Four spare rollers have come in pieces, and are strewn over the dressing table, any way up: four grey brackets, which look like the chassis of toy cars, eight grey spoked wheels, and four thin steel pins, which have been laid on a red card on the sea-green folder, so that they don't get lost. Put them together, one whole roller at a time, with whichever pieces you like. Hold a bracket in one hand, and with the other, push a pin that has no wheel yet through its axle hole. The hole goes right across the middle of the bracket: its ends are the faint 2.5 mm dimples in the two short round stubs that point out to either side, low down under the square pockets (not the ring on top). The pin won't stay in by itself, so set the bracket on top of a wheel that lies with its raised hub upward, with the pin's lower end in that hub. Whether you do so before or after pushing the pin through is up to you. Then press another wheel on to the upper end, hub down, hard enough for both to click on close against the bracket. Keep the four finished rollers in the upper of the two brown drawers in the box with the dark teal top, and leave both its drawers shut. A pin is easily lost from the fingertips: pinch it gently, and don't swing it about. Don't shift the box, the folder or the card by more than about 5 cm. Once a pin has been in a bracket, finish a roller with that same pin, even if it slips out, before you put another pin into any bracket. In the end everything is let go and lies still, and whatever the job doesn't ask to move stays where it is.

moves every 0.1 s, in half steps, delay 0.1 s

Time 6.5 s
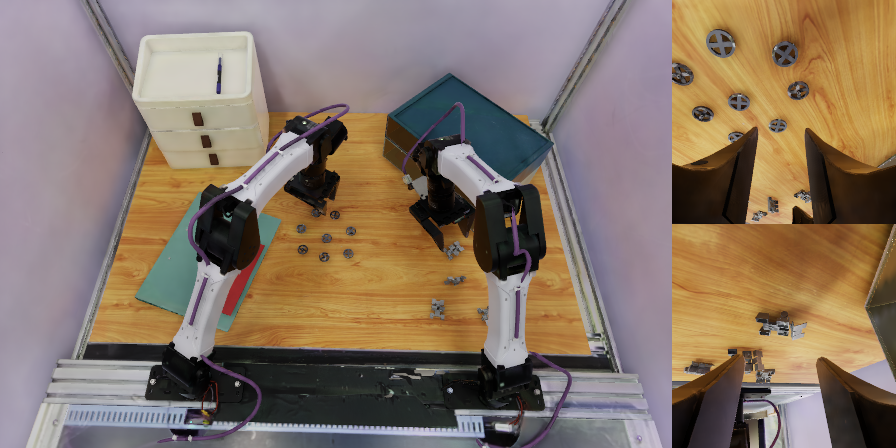C560 R565730371519597485587490548063 L492726394494599510540493591038

R507510491 L515542512485466486500
R509508490 L509534507486474490500
R509508489 L508532510490478491500
R507506491 L506534511490482491500
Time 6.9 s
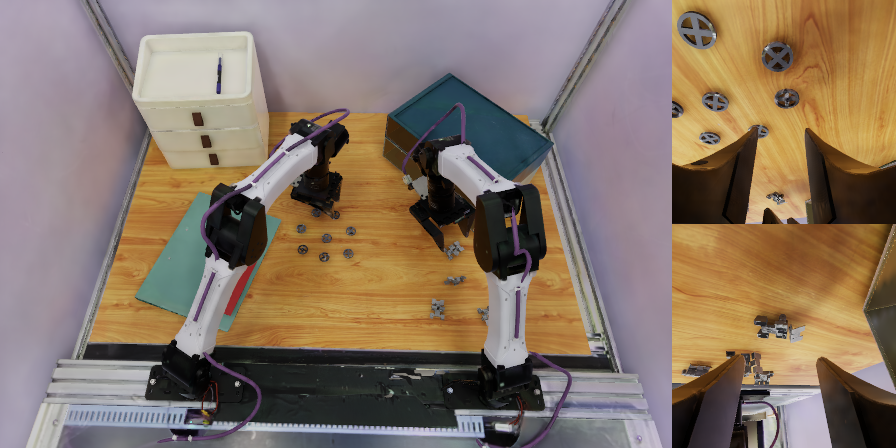C560 R566731371519597484587490549063 L494732395497600504527497596038

R505502496 L504532511491484493500
L501530508493488492500
R501496502 L498532507494492494500
L496530506494494496500
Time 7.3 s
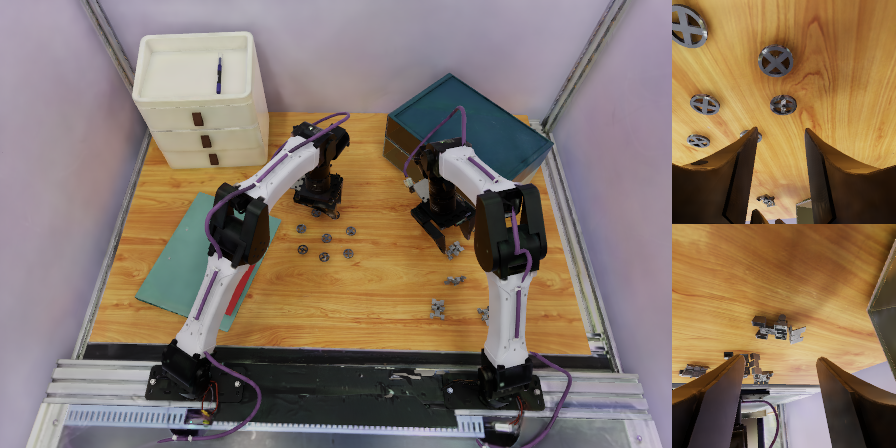C560 R566732370520597484587490548063 L495735396499600503524497597038

L495530504494494496500
L492528503492494496500
L492528501492494496500
L492520501493496498500
